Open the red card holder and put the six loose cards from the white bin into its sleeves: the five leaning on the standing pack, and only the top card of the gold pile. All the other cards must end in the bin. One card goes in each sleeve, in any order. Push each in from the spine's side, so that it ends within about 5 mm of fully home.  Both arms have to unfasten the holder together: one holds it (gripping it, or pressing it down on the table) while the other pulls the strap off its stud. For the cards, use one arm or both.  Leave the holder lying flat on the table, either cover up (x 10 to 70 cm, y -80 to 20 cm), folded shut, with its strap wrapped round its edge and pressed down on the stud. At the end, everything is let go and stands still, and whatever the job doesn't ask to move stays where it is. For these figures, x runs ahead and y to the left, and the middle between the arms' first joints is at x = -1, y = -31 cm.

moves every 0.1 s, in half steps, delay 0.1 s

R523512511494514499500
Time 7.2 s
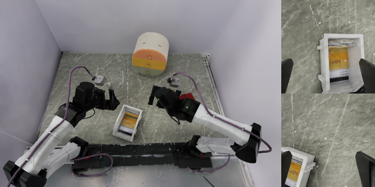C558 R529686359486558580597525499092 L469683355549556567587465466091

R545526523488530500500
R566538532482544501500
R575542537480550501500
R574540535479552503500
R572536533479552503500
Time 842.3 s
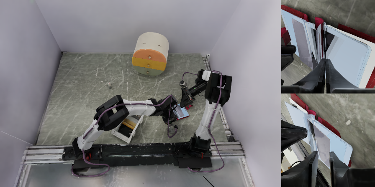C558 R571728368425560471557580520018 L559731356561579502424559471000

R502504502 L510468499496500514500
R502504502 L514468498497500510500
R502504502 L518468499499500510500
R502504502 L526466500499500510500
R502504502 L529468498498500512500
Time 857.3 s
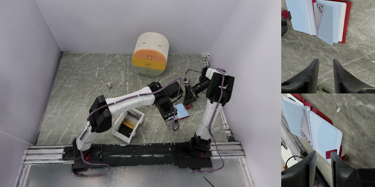C558 R576726371427562472557579523023 L544701348541591495413537467019

R498496498
R498496498
hold
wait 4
L471500492496490501506
L442500484492480503506
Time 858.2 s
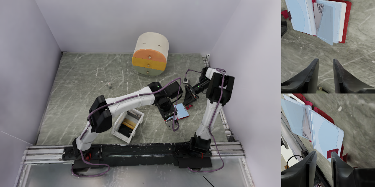C558 R576726371426561471557579522023 L544701348541591495413537467020

L423500477487474504505
L410486477488468502506
L411478483490462499506
L413486485490462501500
L408496483488462502506
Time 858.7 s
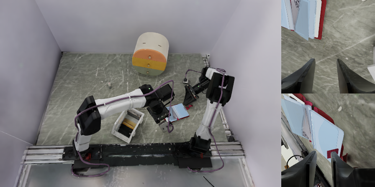C558 R576726371426561471557579522023 L529701342538592494418531451029

L408500483487460504506
L410504483487462504500
L408500483487462504507
L406500482485460504506
L408504481485462506500
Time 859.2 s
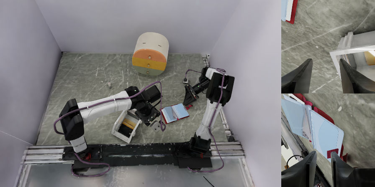C558 R576726371426561471557579522023 L513700338538592496429526434040

L404506478485462506506
L401510474483462508506
L403514472482464510500
L405526470482466512506
L410538465480468511505
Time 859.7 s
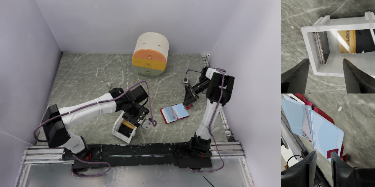C558 R576726371426561471557579522023 L499699336538592498444522420047

L426566463480476513508
L448580468480484511505
L471584474484490510508
L486578482487494504505
L494566485488496502500
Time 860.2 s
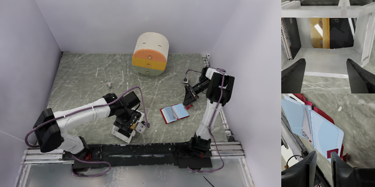C558 R576726371426561471557579522023 L489711331532595495450512414059

L498550488490496501500
L496546487490496503500
L494544487490496503500
L492546485489498505500
L490546482487498504500
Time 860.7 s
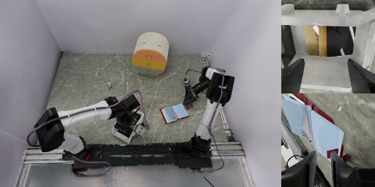C558 R576726371426561471557579522023 L489716330532594494451511414059

L490544482487498504500
L488542482487498504500
L488540482489498505500
L488540484489498505500
L488534484489498505500
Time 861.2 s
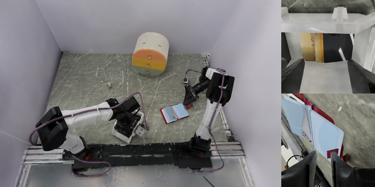C558 R576726371426561471557579522023 L489720330532594493451510414059

L488528484489498505500
L488524484489498505500
L488522484489498505500
L486524484489498505500
L486522484489496505500
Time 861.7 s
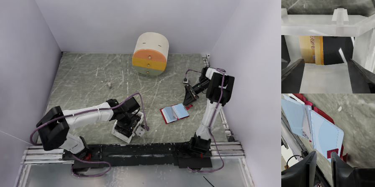C558 R576726371426561471557579522023 L489721330533594492451510414059

L486520486491496505500
L491512493493498503500
L496504497
hold
hold
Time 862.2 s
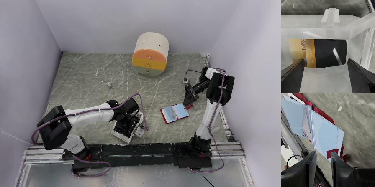C558 R576726371426561471557579522023 L488723328531594488452505413059

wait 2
L500506498
L501512496498500502500
L501516496
L503520494
L505520495496500499500
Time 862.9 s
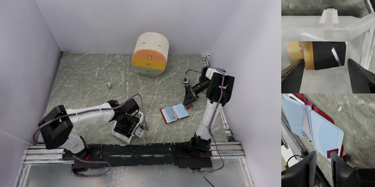C558 R576726371426561471557579522023 L487725327530595487452503412059

L507518495
L508512497
L507506497
L506502499
L504502499
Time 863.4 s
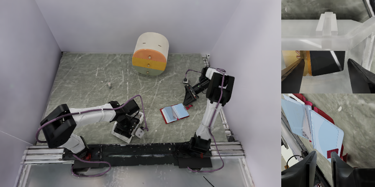C558 R576726371426561471557579522023 L488727327530594486452502412059

L504502499
L503502496
hold
hold
hold
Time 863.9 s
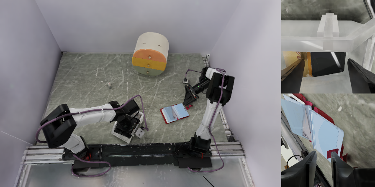C558 R576726371426561471557579522023 L488728327530594486452502412059

hold
hold
L500502500
L500502498
L498504498498500500496
L499506496
L498504498
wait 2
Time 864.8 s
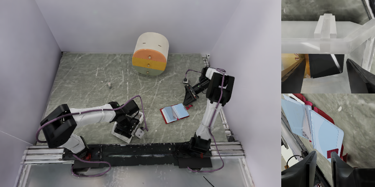C558 R576726371426561471557579522023 L488728326531594485452502412056

hold
L500504500
L500508498
L500510498
L500508500
L500506500
L498506500
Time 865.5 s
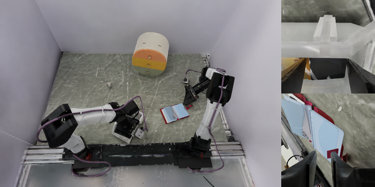C558 R576726371426561471557579522023 L488729327531594486452502412056

L498506498
L498508498
L496506497
L496504497
L496504497
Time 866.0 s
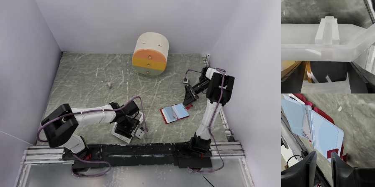C558 R576726371426561471557579522023 L488730327531594486452503412056

L496504497
L496504497
L496504497
L494504497
L494502497
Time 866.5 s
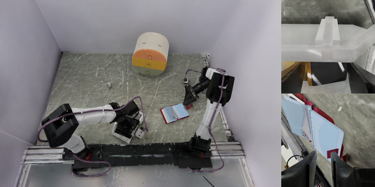C558 R576726371426561471557579522023 L488730327531594486452503412056

L494502497
L494502497
L494502497
L494502497
L494502497
L496498497
L496494497
L496492497
L496488497
L498484500
L500480500
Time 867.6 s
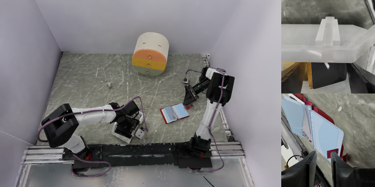C558 R576726371426561471557579522023 L488730327531594486452503412056

L500474502
L501468504502500500500
L505462507504500499494
L511456510507502495494
L516458518509500491483
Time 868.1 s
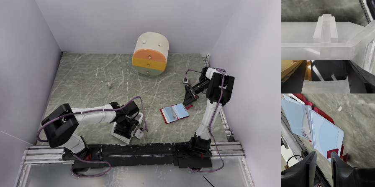C558 R576726371426561471557579522023 L486730325528595483452498412050

L525458526512500488487
L530460533516502484478
L533460537517502482486
L537462540519502481478
L538462544521502479487
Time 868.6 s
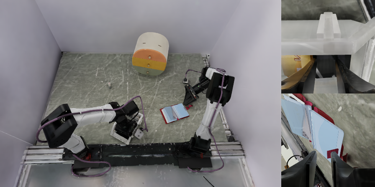C558 R576726371426561471557579522023 L486729325528595484452499412021

L542460548523502477478
L543460553524502475486
L540462548521502479494
L534468543521502481500
L533474539519502482500
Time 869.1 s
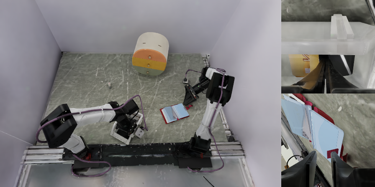C558 R576726371426561471557579522023 L488728328532594486452503412000

L531478539518502484500
L527484536516502486500
L523484534516502488500
L520484531514500490500
L518484529514500490500
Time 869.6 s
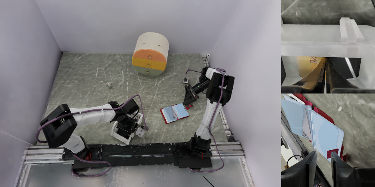C558 R576726371426561471557579522023 L490728329535593488452507413000

L516486529511500492500
L516486527511500492500
L516484529511500492500
L517484525511502492500
L513486520511502494500
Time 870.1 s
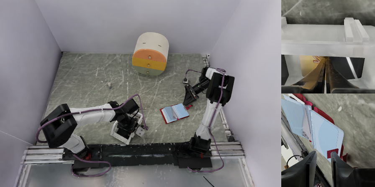C558 R576726371426561471557579522023 L491728331536593490452509413000

L512486516509500495500
L508488511507500497500
L507488507
L507490505
L506490503
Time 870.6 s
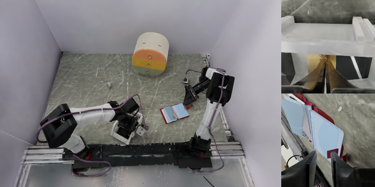C558 R576726371426561471557579522023 L492728333537593493452513413000

L504492501
L502494498
L502496498
hold
hold
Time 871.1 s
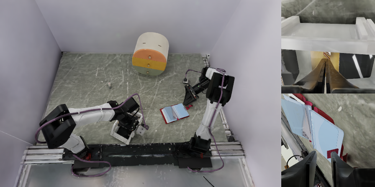C558 R576726371426561471557579522023 L492726333538592494452514413000

L499502496
L498502498
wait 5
L489502480493500503500
L479502463487500506500
L469504447483500508500
L464508438480500509500
L468512443480500509500
L464522442480498509500
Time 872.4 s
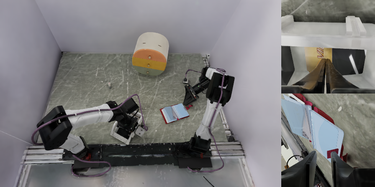C558 R576726371426561471557579522023 L490725329537592491452511413000

L465526447480498509500
L465526447482498510500
L473522452483500508500
L476520458485500506500
L477524462485498506500
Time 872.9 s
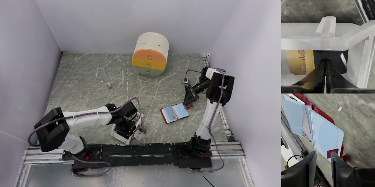C558 R576726371426561471557579522023 L488726324535593488452506413000

L477528466487498506500
L481532467489498505500
L484528471490500503500
L489522476492500501500
L494514483492500499500
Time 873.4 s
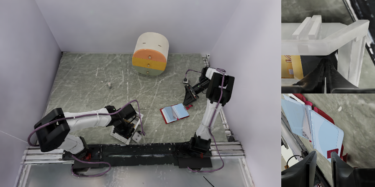C558 R576726371426561471557579522023 L485729322532594485452502412000

L496514485492500499500
L494514483492500501500
L494514483492500501500
L494512485494500501500
L495510489
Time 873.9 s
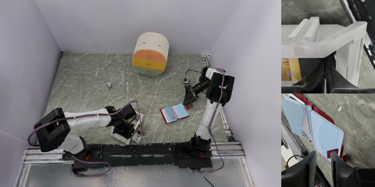C558 R576726371426561471557579522023 L485730320533593483452501412000

L497506493
hold
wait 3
L500504500
L500506500
L498510500
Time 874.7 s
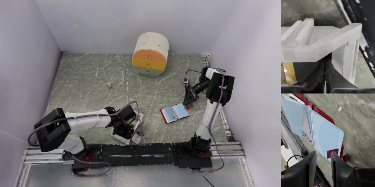C558 R576726371426561471557579522023 L485731319533593482452500412000

L498512500
L501510506
L506506513
L508506517
L511504522
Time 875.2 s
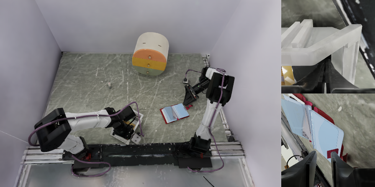C558 R576726371426561471557579522023 L485731319533593482452500412000

L511504520
L511504524
L512502528
L514502528
L512502528506502499500
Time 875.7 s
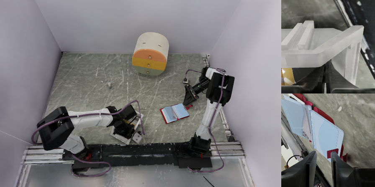C558 R576726371426561471557579522023 L485731320532593480453497412000

L510502528508502499500
L508502525508502499500
L508504525508502499500
L508504525508502499500
L508502525508502499500
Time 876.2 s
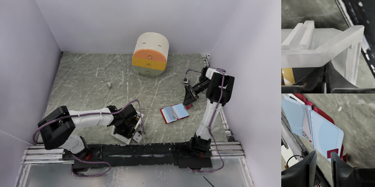C558 R576726371426561471557579522023 L486731320532593479453497412000

L508502525508502499500
L508504525508502499500
L508504525508502499500
L508502525508502499500
L507502523508502499500
L507504521508502499500
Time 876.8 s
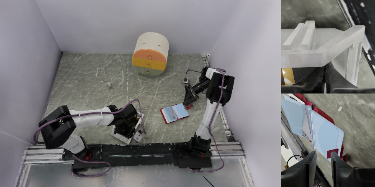C558 R576726371426561471557579522023 L486731320532592479453496412000

L503504519508502499500
L503504519508502499500
L503504519508502499500
L503504519508502499500
L503504519506502499500
L503504519506502499500
L503504519506500499500
L504504517508500499500
L504504517508500501500
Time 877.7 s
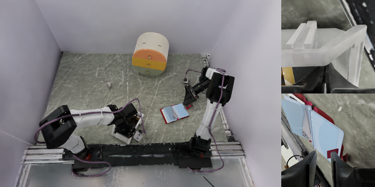C558 R576726371426561471557579522023 L486731321532592479452497412000

L504504517508500501500
L501502518508500501500
L501500518508500501500
L503500521508500501500
L505500525508500501500
L506500527508500501500
L506500527508500501500
L503500523508500501500
L501500518506502501500
L500500516506500501500
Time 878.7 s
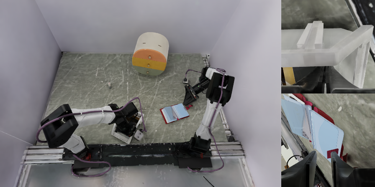C558 R576726371426561471557579522023 L487731322533592479452497412000

L500500516506500501500
L498500514506500501500
L498500514
L498500512
L497500508
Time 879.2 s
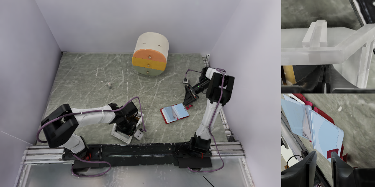C558 R576726371426561471557579522023 L488731324533592481452499412000

L497502504
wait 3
L498494498
L498486498
L498472500507500497500
L498456502511500494500
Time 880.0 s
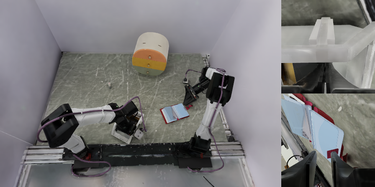C558 R576726371426561471557579522023 L487731326532593484452501412000

L505454509518500488500
L510454512520502485500
L511466510518502486500
L513480508514502488500
L512488504512502488500
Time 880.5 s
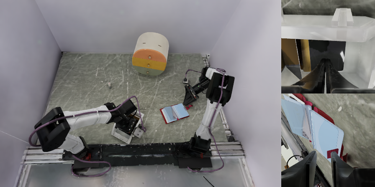C558 R576726371426561471557579522023 L489726331537593497454515413000

L510490501510504487500
L510488501510504487500
L514486502510504487500
L514486500508504487500
L511488494504504488500
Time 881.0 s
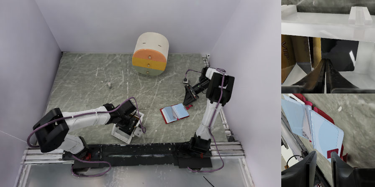C558 R576726371426561471557579522023 L490726334540592503454523414000

L508490489501504490500
L506490485499504492500
L507490483499504492500
L505490482497504493500
L505490482497504493500
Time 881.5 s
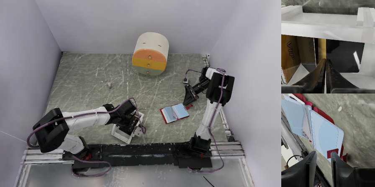C558 R576726371426561471557579522023 L490726335541591505454526415000

L504490484497504493500
L502496484495502495500
L502500486494502497500
L502504488
L501502492
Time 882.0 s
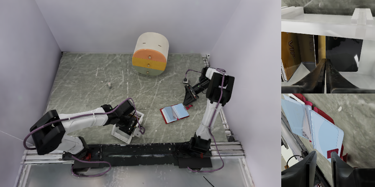C558 R576726371426561471557579522023 L491724334544590505454527415000

L501502494
hold
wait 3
L505508509493498505500
L510516518489500506500
L516514529489500508500
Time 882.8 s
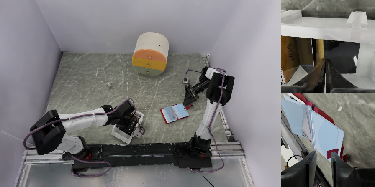C558 R576726371426561471557579522023 L491726333543590501453524415000

L522504542491500505500
L526492546
L524488544
L517492535
L514494530
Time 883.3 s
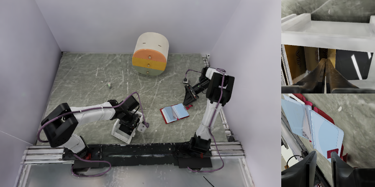C558 R576726371426561471557579522023 L494727338541591498454519413000

L512494528
L512494526
L512494528
L512494528
L510494528
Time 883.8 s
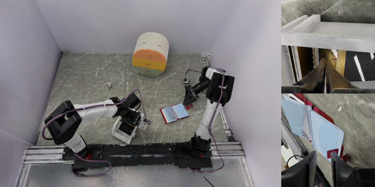C558 R576726371426561471557579522023 L496726341541591498454519413000

L509494523
L505496519
L504496515
L504496513
L504496513
L504496515
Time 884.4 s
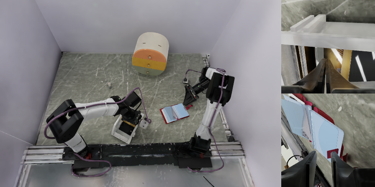C558 R576726371426561471557579522023 L497726343541591498453519414000

L504498513
L501498508
hold
hold
hold
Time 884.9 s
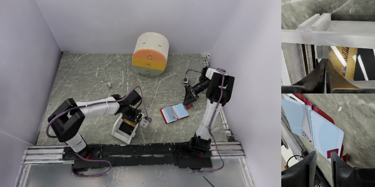C558 R576726371426561471557579522023 L497726344541591498453519414000

hold
L502500502
L503500505
L503500505
L503500507
L503502505
L503500507
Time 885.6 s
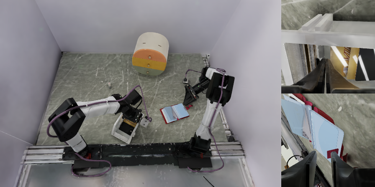C558 R576726371426561471557579522023 L498726345541591498453519414000

L501502504
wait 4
L499500496
L497500493
L495500491
L494498487
L486498472498500502514
L476496456495500503511
